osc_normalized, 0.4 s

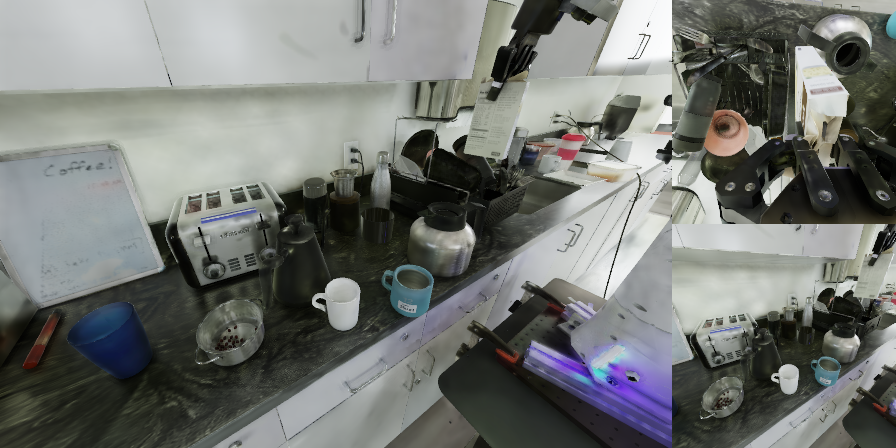R 392 -26 420, 26 3 -96, -8 100 1, 25. Camera 46 627 443, 75 -44 -49, -52 -85 -3

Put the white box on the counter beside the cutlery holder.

[-0.050, -0.292, 0.010, 0.004, -0.003, -0.020, 0.43]
